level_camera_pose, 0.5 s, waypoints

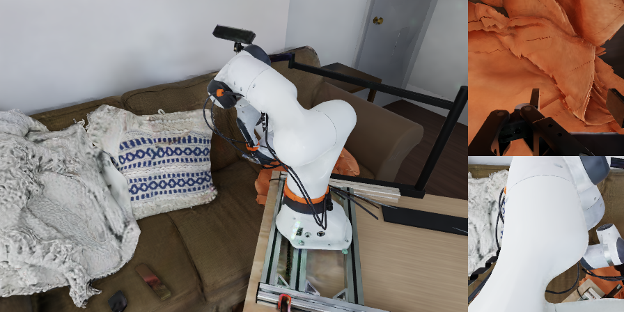R 317 925 1145, 60 80 2, 31 -21 -93, 72. Camera 1041, 0 59 80, 100 0 0
R579731536560580502531479407072

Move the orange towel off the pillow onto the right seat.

R579733535558581499531477408071
